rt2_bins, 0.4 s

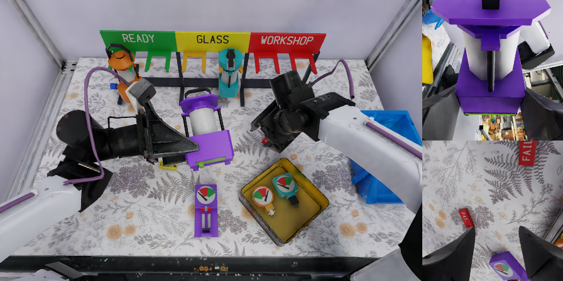R 376 -130 115, 47 10 -88, -60 -70 -40, 52. L 243 41 285, 19 -98 8, -27 3 96, 68. Camera 14 7 708, 50 0 -87, 1 -100 1

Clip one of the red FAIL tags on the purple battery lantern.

0 142 122 109 86 137 126 122 128 128 128 128 128 128 187
